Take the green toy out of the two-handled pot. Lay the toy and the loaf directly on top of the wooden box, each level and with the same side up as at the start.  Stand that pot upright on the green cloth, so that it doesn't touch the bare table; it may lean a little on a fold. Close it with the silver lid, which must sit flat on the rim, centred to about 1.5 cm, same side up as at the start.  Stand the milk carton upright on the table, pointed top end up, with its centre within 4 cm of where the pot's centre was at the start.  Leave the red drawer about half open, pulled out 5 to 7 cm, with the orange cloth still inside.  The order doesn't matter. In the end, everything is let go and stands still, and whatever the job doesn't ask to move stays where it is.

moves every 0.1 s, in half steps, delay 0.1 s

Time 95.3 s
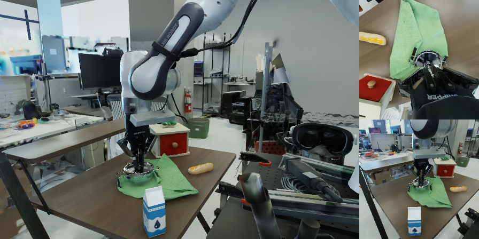C512 R468578430500600500424500435017e558442398

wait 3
R495508503
R491514504
R491516504
R490518506
R488516505
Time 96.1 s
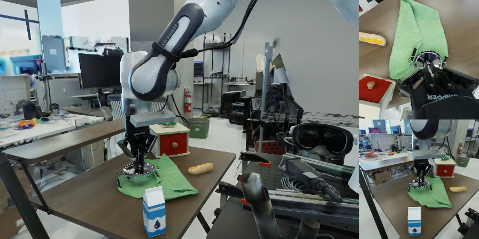C512 R468578429500600500424500435017e558442398

R486512507
R484508506499500502519
R484506506499500502519
R486506507499500502519
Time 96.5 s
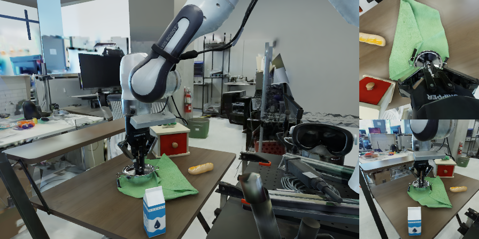C512 R469579429501600500424501435017e558443398

R486508507500500500511
R488508505
R493508504
R497504503
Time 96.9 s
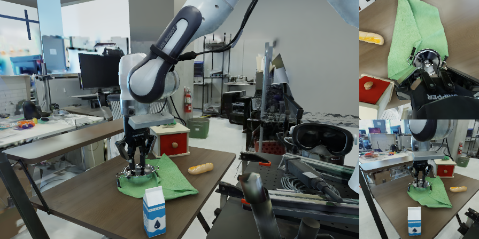C512 R467580430500600500424500435036e557444399

hold
R504498501
R504498499
R505498497
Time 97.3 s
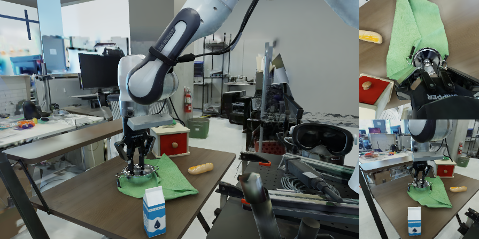C512 R466580430500600500424500435036e556445399

R505498497
R504476499500496500500
R504454499
R526442505500478500500
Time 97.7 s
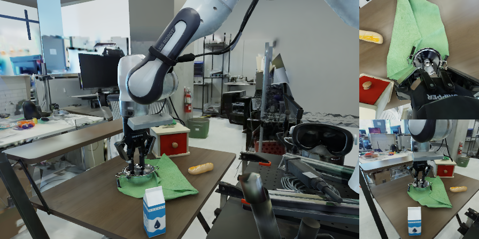C512 R466580430500600500424500435036e557444399

R547434510500464500500
R573446515500452500500
R595458516500448500500
R606472515502444501514
